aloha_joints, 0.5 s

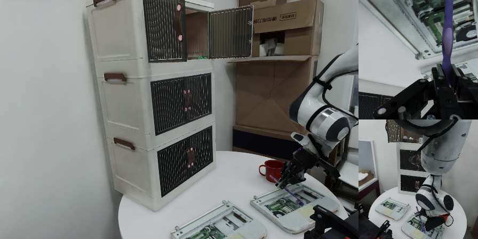R joints -68 60 29 -120 37 159 -142, 442 -185 103, 35 54 -76, -82 57 3, 13. Camera 18 501 580, 82 -50 -26, -53 -84 -6
[-1.194, 1.046, 0.503, -2.099, 0.645, 2.776, -2.474, 0.14]

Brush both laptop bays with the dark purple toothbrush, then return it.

[-1.121, 1.117, 0.486, -1.917, 0.612, 2.662, -2.387, 0.00]
